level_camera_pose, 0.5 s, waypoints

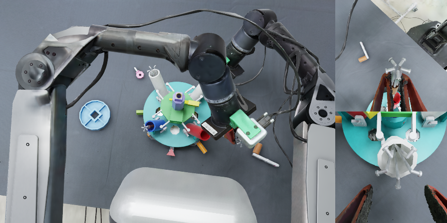R 147 879 352, -40 87 -30, -61 0 79, 53. L 148 666 122, 35 82 -45, -79 0 -61, 8. Camera 1027, 0 96 26, 100 0 0
R537720338460587470439500579053 L537667281535582455421500439008

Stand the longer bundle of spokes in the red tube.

R537720338460587470439499579054 L536672281535582455421500439000
